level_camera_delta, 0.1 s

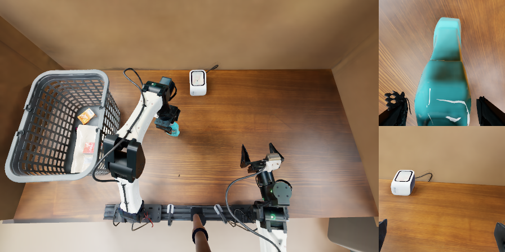R 267 701 180, -10 5 99, 100 0 10, 104. L -81 764 299, 18 97 -13, 41 5 91, 68. Camera 885, 0 93 36, 100 0 0

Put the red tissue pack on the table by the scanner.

R500500500 L491436507509500497501
